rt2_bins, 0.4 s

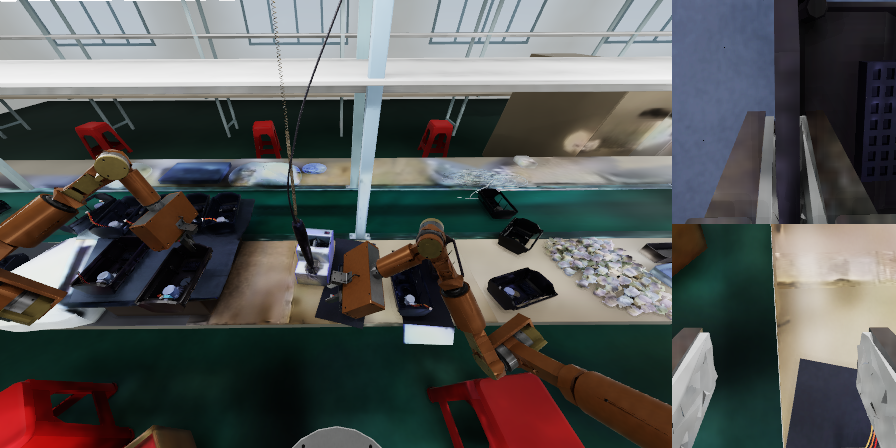R 493 14 227, 8 67 -74, 100 -5 6, 34. L 635 441 242, -7 -21 -98, -100 0 7, 3. Base. Camera 208 -1 741, 73 0 -69, 0 -100 0

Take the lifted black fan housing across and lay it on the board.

0 158 48 116 127 129 123 152 167 202 124 131 124 129 255 128 128 128
